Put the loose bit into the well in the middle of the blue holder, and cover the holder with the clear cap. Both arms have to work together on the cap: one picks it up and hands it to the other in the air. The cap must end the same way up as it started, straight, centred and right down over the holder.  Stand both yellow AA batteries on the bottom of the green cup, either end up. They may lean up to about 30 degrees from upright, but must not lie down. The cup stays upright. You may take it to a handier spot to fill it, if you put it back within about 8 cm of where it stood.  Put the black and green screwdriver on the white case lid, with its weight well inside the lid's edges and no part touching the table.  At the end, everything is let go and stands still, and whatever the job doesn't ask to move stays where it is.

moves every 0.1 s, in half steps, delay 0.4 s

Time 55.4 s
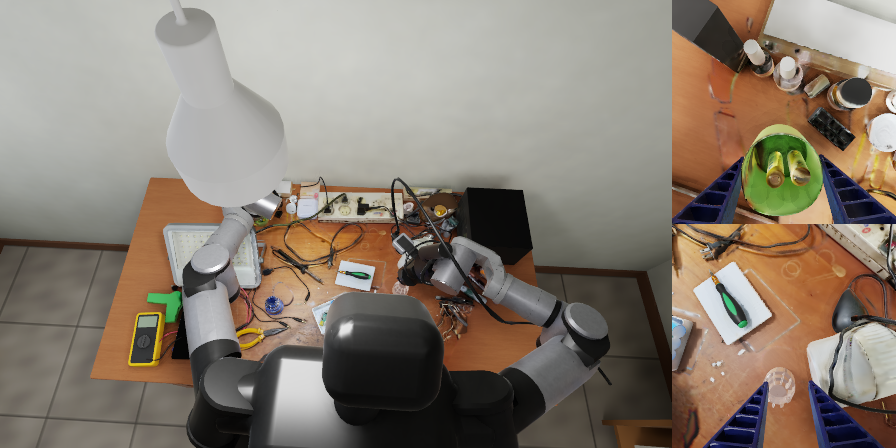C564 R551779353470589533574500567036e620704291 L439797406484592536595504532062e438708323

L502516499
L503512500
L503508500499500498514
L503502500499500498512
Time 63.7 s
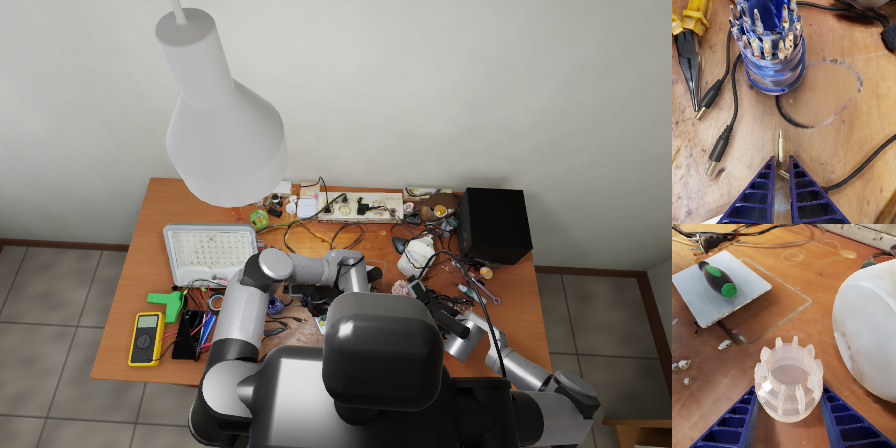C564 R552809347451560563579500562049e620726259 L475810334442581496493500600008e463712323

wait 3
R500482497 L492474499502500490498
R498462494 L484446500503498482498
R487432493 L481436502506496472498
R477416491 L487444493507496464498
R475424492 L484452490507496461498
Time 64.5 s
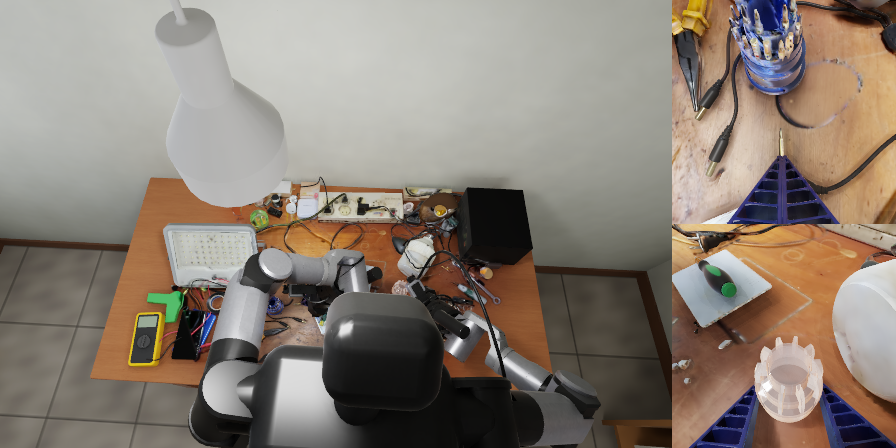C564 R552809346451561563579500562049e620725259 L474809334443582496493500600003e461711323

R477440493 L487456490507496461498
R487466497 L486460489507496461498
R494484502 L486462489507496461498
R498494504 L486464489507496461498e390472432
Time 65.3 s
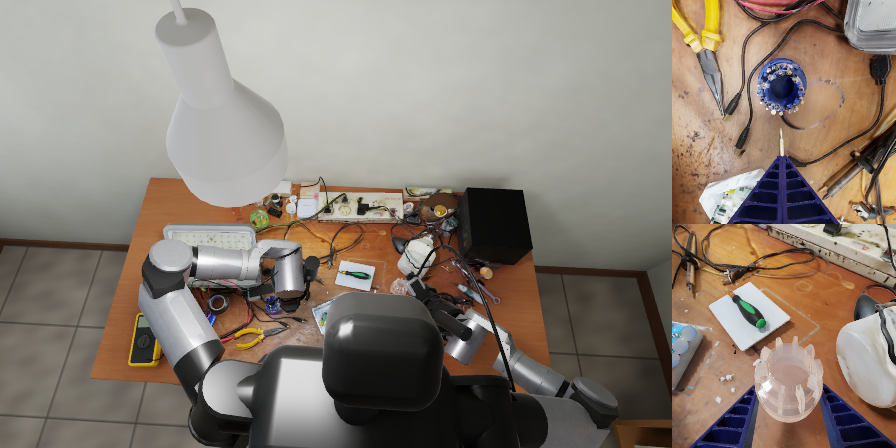C564 R549792342451561562579500562049e624720256 L467790333489599503485496599003e416690316

R497496503 L479484496507492461498
L476490499507492464498
L474496500505492465498
L473500501506492467498
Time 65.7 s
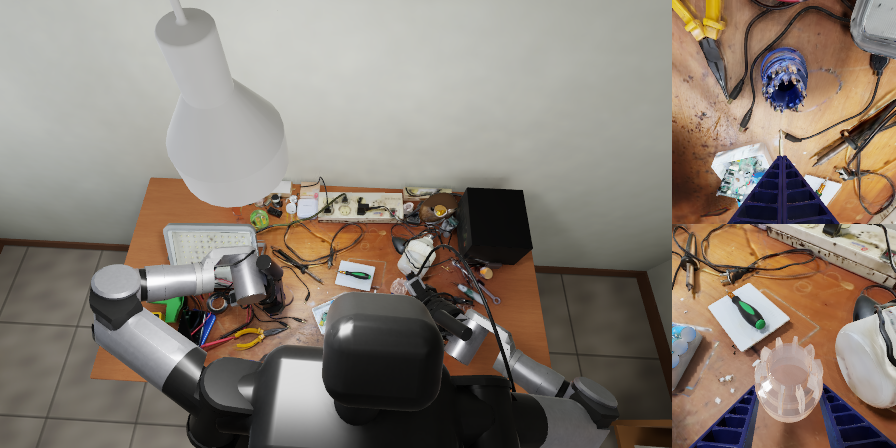C564 R549792343451561562579500562049e624720256 L464784332516598508481495598002e399683300

L473502504506490469498
L480502504502492483498
L482500507503494485498
L487496506505496481498
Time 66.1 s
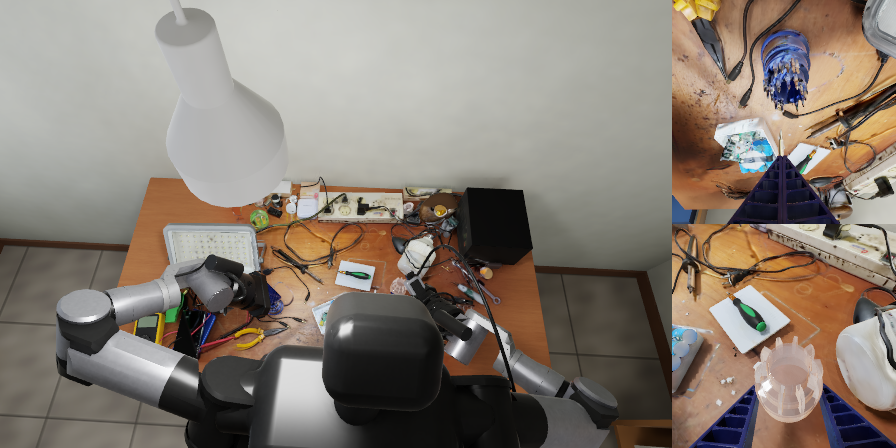C564 R548791343451561563579500562049e624720256 L461782331543589514477496597002e392678287

L484502503501494486498
L486502501501496486498
L491498502503498482498
L487500503502496483498
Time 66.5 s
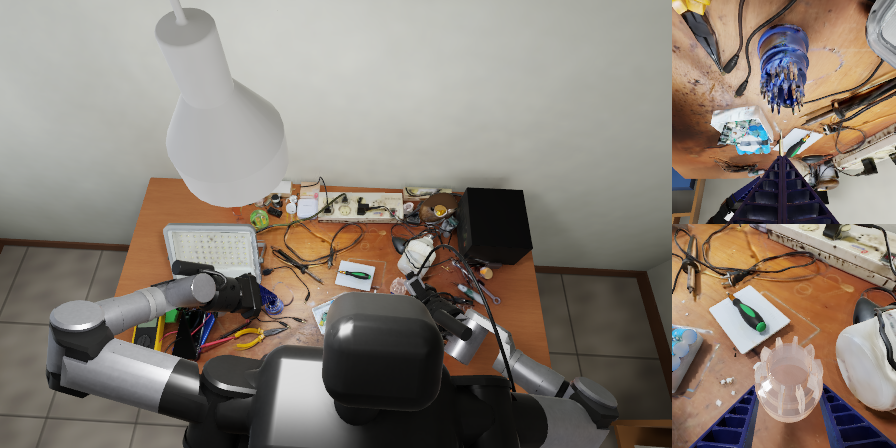C564 R548791343451561563579500562049e624720256 L459782332556581518473497596002e390678282

L488498502503496485498
L493500501501498492498
hold
hold
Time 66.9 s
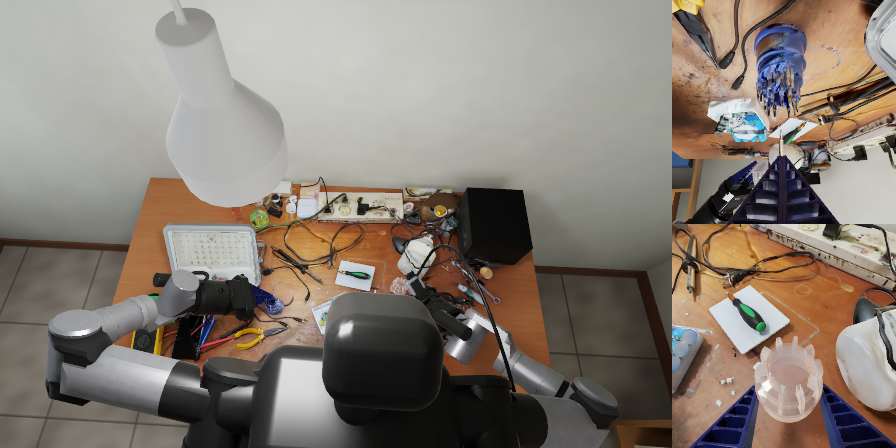C564 R548791343451561563579500562049e624720256 L456782332565574521471498596002e388681279

hold
hold
hold
R470500498 L503510500502502499498
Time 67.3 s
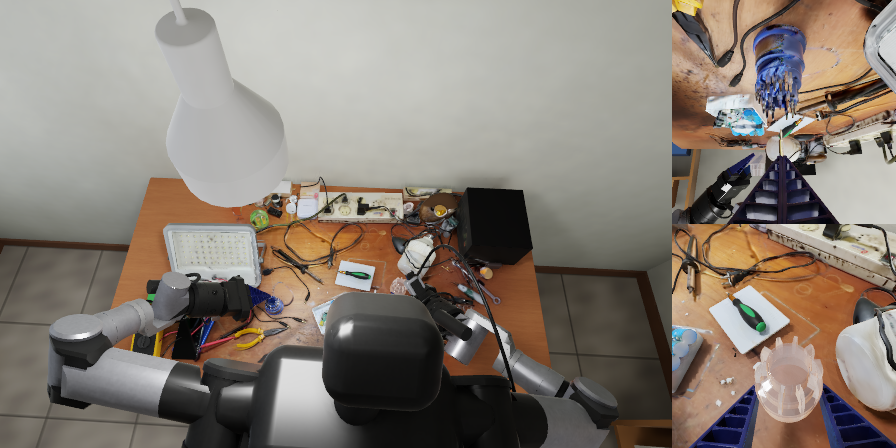C564 R548791343451561563579500562049e624720256 L455782332568570522470499595002e388684277

R441500497500498500490 L503524497502504496498
R421496492 L502528496
R425496494501496502490 L497522500
R424496492 L497518500
R427498493 L497518497e498522488
R424498492498498501490 L499518496e500524487
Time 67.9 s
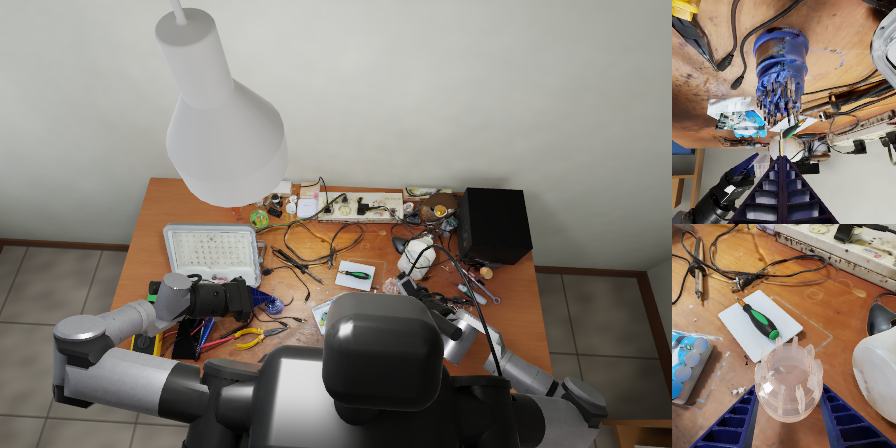C564 R541792343451561563579500562049e620726257 L456785332569569521472499596002e388687278

R425498494 L498516501
R427500495500496500490 L498510501
R427504493
R441504494
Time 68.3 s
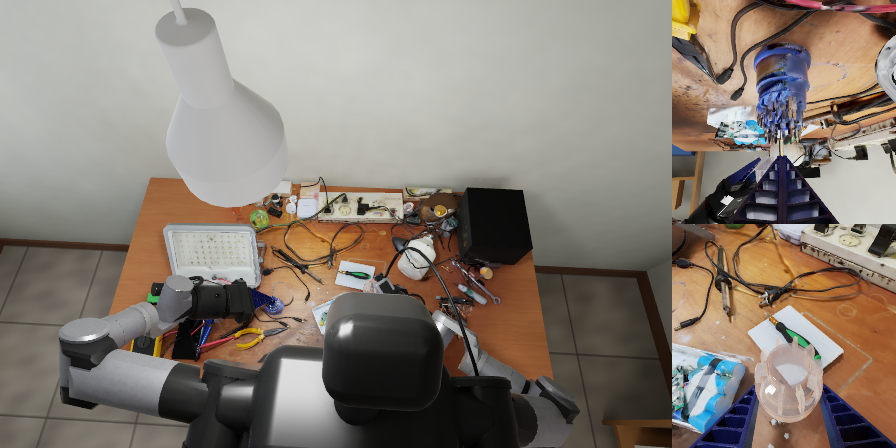C564 R526791342450560562578500563049e611735258 L456788332570569521472499596002e388691277

R438504494 L499500498500500500514
R434506495499498498490 L499500498500500500508
R454504494
R463504496e465514498
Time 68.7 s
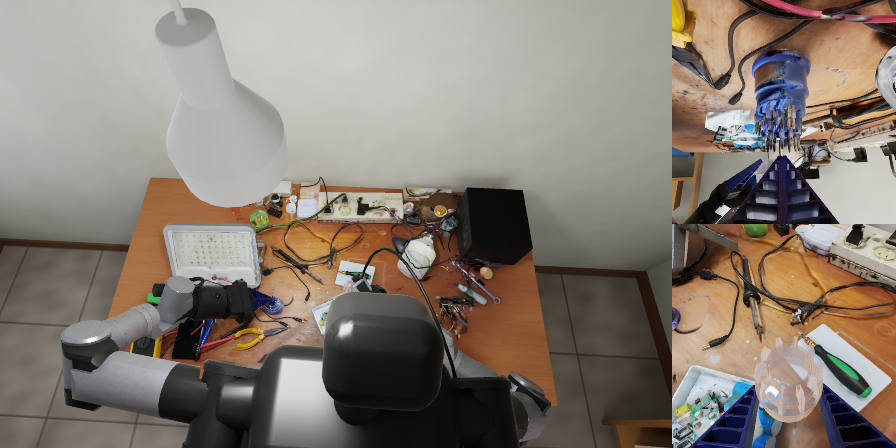C564 R511791341448560561576500564049e600743261 L456790332570569521472499596002e388693277

R456506497e455516495
R448506493498498501490 L503476500501500502540
R455508493 L508452501501500504540
R461504496 L528456509496502511531
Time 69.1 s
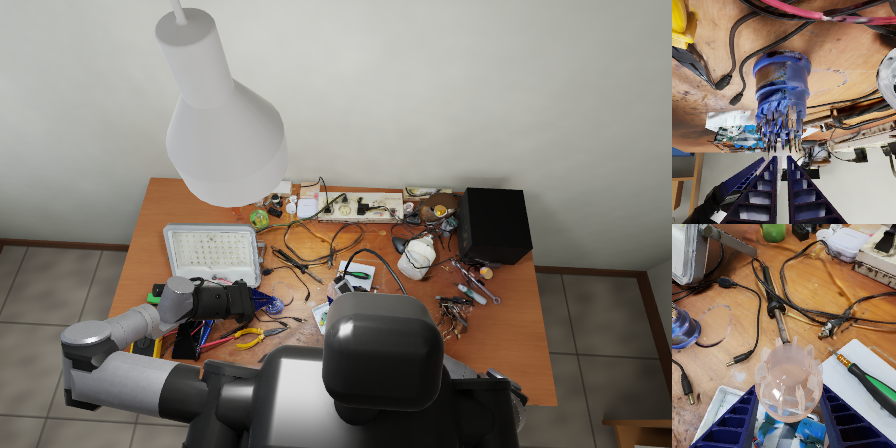C564 R500792340448560561576500565049e590748263 L456790332570569521472499596010e388693277

R463504496 L544472510495504517512
R469506497 L549480512498506517500
R472506497 L543484509497506515500
R475504497e491498520 L536486509497504513500
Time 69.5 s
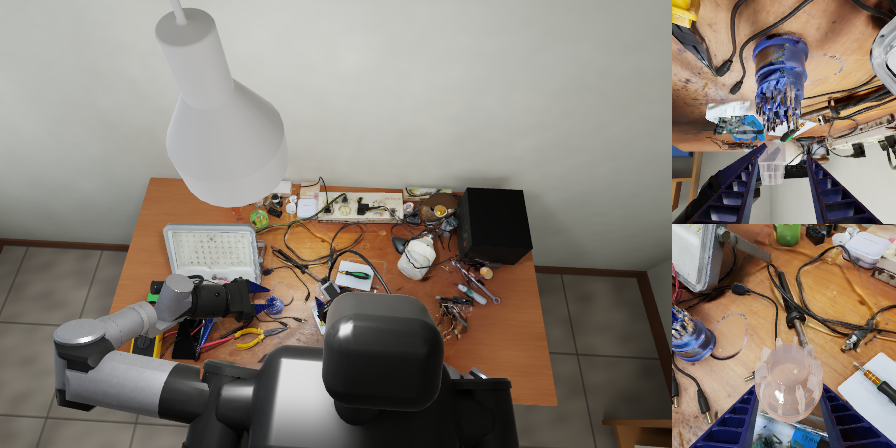C564 R491792339447560560575500566049e582750263 L456785332567571521471499596046e388688277

R477504498e495496525 L535486508499504511500
R482502497502496499490 L529490504498504510500
R483504495 L529490504496504508500e508506519
R485502497 L524494504498502507500e507508515
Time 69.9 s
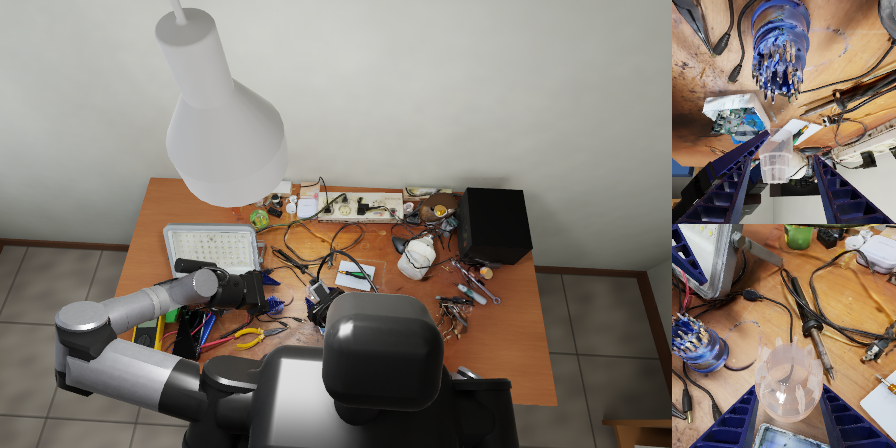C564 R484793339447560560575500566049e576751265 L464781334559579517473499596054e390682284

R485502497 L522492505499502506500
R492502499e502496522 L513496500
R494502499e506494526 L511496501500502503500
R496502501 L511498501498502504500
